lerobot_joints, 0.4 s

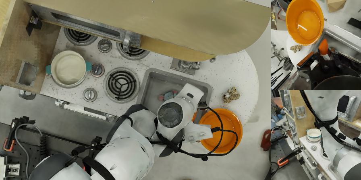R joints -27 66 -9 -92 -14 175 -46, 574 -396 32, 15 -28 -95, -49 82 -31, 36. Camera 482 -217 1335, 7 2 -100, 31 -95 0
{"j1.pos": -26.6, "j2.pos": 66.4, "j3.pos": -8.8, "j4.pos": -92.1, "j5.pos": -13.6, "j6.pos": 175.0, "j7.pos": -46.2, "grip.pos": 41}

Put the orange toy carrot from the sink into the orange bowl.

{"j1.pos": -20.5, "j2.pos": 58.0, "j3.pos": -17.8, "j4.pos": -97.2, "j5.pos": -2.7, "j6.pos": 168.9, "j7.pos": -26.9, "grip.pos": 0}
